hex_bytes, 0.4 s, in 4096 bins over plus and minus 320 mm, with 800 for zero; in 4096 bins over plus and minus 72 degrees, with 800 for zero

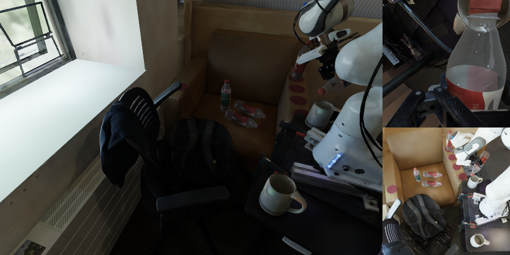R 612 437 784, 45 73 -51, -11 61 78, 63. Camera 588, 1 65 76, 100 -1 0

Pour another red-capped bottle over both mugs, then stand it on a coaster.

9F2A416A676096A748BD6
